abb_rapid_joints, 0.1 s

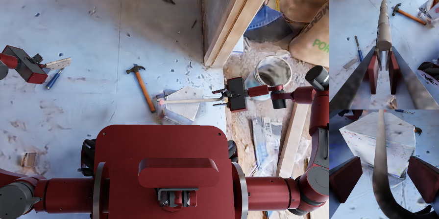R joints -21 67 -60 -62 -140 49 -156, 438 -272 155, -3 86 -52, 100 4 0, 60. L joints -11 21 14 -110 -99 60 6, 481 474 391, 25 -35 -90, -71 -70 8, 11. Camera 21 61 1479, 26 -6 -96, -1 -100 6
T_ROB_R: MoveAbsJ [-21.1,66.7,-59.5,-61.7,-140.1,48.7,-156.2], vmax, fine, tool0;
T_ROB_R: g_MoveTo 59.8;
T_ROB_L: MoveAbsJ [-11.0,21.3,14.3,-109.7,-99.3,60.4,5.8], vmax, fine, tool0;
T_ROB_L: g_MoveTo 10.8;

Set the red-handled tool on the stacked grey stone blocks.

T_ROB_R: MoveAbsJ [-17.8,64.8,-60.6,-64.7,-140.8,48.9,-155.5], vmax, fine, tool0;
T_ROB_R: g_MoveTo 60.0;
T_ROB_L: g_MoveTo 0.0;
